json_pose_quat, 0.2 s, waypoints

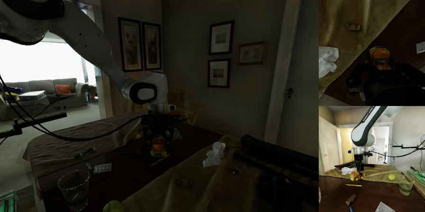R 606 44 109, 0 0 -100, -70 72 0, 66. Camera 167 -456 479, 65 72 -25, 74 -67 -2
{"arm": {"position": [0.606, 0.044, 0.109], "rotation": [0.000, 0.375, -0.927, -0.001], "gripper": 0.066}}

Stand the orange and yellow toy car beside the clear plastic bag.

{"arm": {"position": [0.638, 0.068, 0.103], "rotation": [0.000, 0.294, -0.956, 0.000], "gripper": 0.026}}
